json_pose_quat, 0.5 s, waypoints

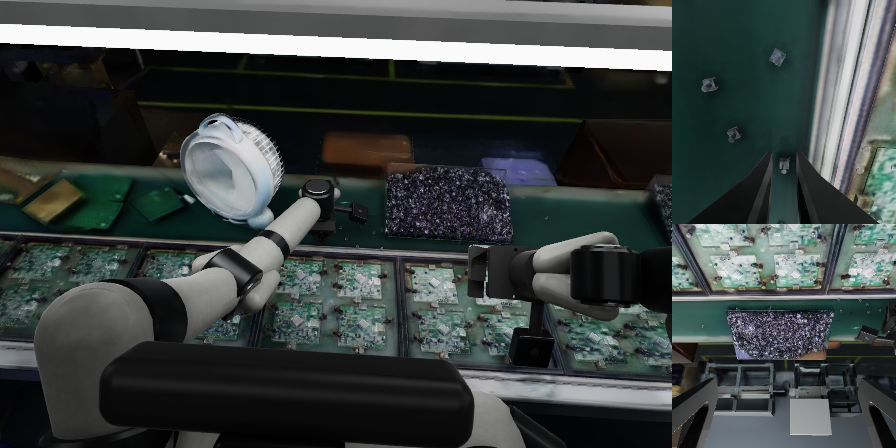R 280 -254 336, 57 -2 -82, 2 100 -1, 89. L 587 39 28, 4 0 -100, -100 -5 -4, 15. Camera -74 -25 826, 66 3 -75, 6 -100 1
{"right": {"position": [0.280, -0.254, 0.336], "rotation": [0.296, 0.009, 0.955, -0.008], "gripper": 0.089}, "left": {"position": [0.587, 0.039, 0.028], "rotation": [0.014, -0.723, 0.691, -0.016], "gripper": 0.015}}

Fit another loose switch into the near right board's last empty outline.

{"left": {"position": [0.588, 0.039, 0.030], "rotation": [0.014, -0.726, 0.687, -0.016], "gripper": 0.000}}
